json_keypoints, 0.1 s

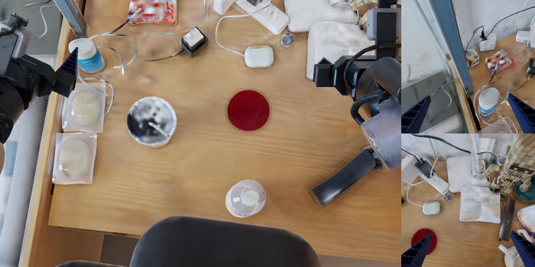R 443 -217 230, 57 10 -82, 14 -99 -2, 103. L 420 299 209, 83 -18 -53, -28 -95 -11, 103. Camera 144 0 1119, 16 2 -99, 13 -99 0
{"right": {"points": [375.2, -228.7, 328.5, 434.4, -155.7, 231.7, 451.9, -277.8, 229.0]}, "left": {"points": [321.0, 320.2, 272.7, 403.0, 239.7, 202.0, 437.5, 357.4, 215.6]}}

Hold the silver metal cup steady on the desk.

{"left": {"points": [292.0, 300.1, 251.4, 375.3, 220.7, 180.8, 412.1, 336.6, 201.7]}}
